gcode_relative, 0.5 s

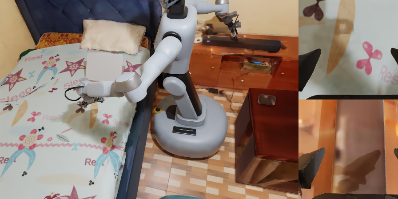R -474 -730 252, -57 -3 -82, 1 100 -4, 97. L 468 331 378, 22 -38 -90, -86 -51 0, 98. Camera -147 1185 1489, 18 -64 -75, -98 -21 -6

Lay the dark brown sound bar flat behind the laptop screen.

T1 G91 G1 X-18.0 Y-0.1 Z-27.3 A-0.3 B0.2 C-0.3 S98.4
